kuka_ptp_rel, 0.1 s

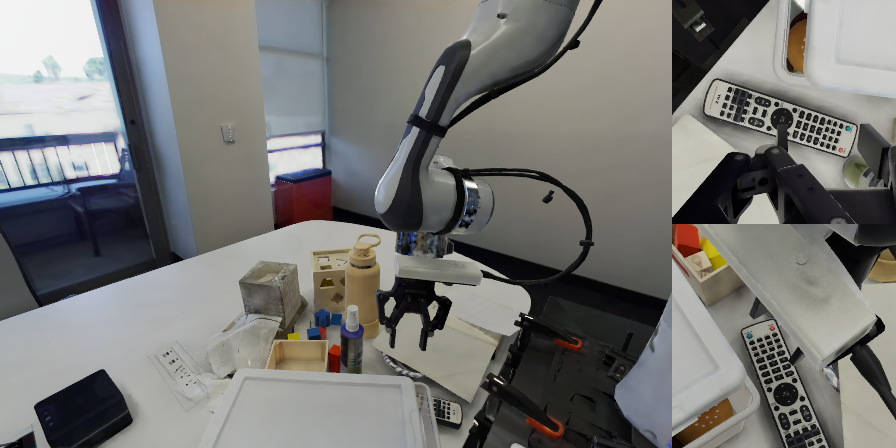R joints -8 17 15 -152 42 160 14, 368 72 164, -10 30 -95, 77 63 12, 55. Camera 151 530 597, 60 -71 -36, -77 -64 -2

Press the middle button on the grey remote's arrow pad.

PTP_REL {A1 0.14, A2 -0.02, A3 -0.16, A4 -0.04, A5 0.11, A6 0.01, A7 0.10}
GRIP(87.6)
